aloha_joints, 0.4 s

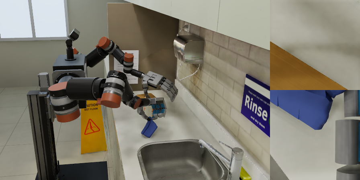R joints 9 59 131 101 116 29 144, 485 -265 82, 7 -30 -95, -92 -38 5, 0, tips -99 -76 127, -86 -91 120, -50 -87 90, -26 -103 88. L joints -40 109 -154 67 -50 -30 106, 578 34 117, 18 35 -92, 97 -21 11, 144, tips -104 36 147, -158 206 126, -126 220 127, -95 235 127. Camera 173 -1768 840, 13 93 -34, 99 -14 0
[-0.700, 1.899, -2.680, 1.162, -0.867, -0.527, 1.845, 0.99, -0.104, 0.036, 0.147, -0.158, 0.206, 0.126, -0.126, 0.220, 0.127, -0.095, 0.235, 0.127, 0.164, 1.026, 2.290, 1.754, 2.022, 0.498, 2.508, 0.00, -0.099, -0.076, 0.127, -0.086, -0.091, 0.120, -0.050, -0.087, 0.090, -0.026, -0.103, 0.088]

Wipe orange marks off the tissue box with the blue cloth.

[-0.700, 1.899, -2.680, 1.162, -0.867, -0.527, 1.845, 1.00, -0.104, 0.037, 0.147, -0.158, 0.207, 0.126, -0.126, 0.220, 0.127, -0.095, 0.236, 0.126, 0.220, 1.292, 2.203, 1.586, 2.221, 0.433, 2.442, 0.00, -0.100, -0.076, 0.127, -0.086, -0.091, 0.121, -0.050, -0.086, 0.089, -0.026, -0.103, 0.087]
